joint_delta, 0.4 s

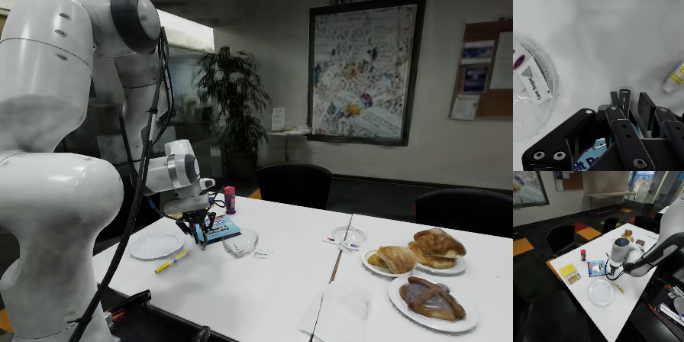R joints 29 25 -6 -136 -20 161 6, 462 185 44, 6 -14 -99, -57 81 -15, 27. Camera -106 -463 529, 78 56 -28, 58 -82 -3

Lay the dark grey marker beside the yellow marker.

R501547493519494543506499
